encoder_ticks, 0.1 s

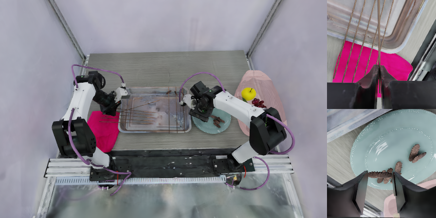R joints 30 89 62 -53 2 -33, 247 -190 78, 16 6 -98, 88 -46 12, 42. L joints 2 92 77 -77 26 72, 266 273 137, -1 -45 -89, -94 -31 16, 2. Camera -154 37 941, 47 -1 -88, -5 -100 -1
2388,3056,2748,1443,2070,1675,42,2076,3094,2929,1172,2346,2870,2

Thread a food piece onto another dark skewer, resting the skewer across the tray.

2409,3005,2765,1471,2084,1587,40,2026,3010,2871,1192,2393,2708,0
